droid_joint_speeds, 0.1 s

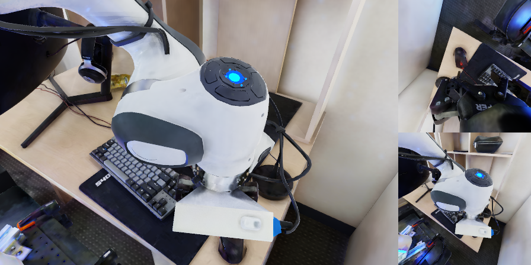R joints 4 1 -49 -143 23 143 -93, 356 -311 146, 17 13 -98, -48 88 4, 88. Camera 88 -464 609, 62 44 -65, 58 -82 0

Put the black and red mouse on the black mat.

[-0.19, 0.43, 0.16, 0.21, 0.60, -0.11, -0.62, 0.00]
